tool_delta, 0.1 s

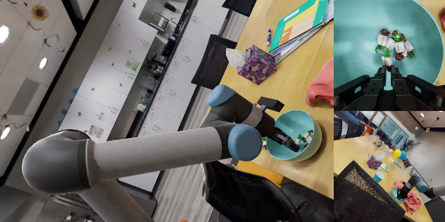R -161 522 528, -10 99 -10, 27 -7 -96, 8. Camera 568, -40 21 90, 46 89 0

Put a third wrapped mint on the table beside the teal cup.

R501500485500501499492
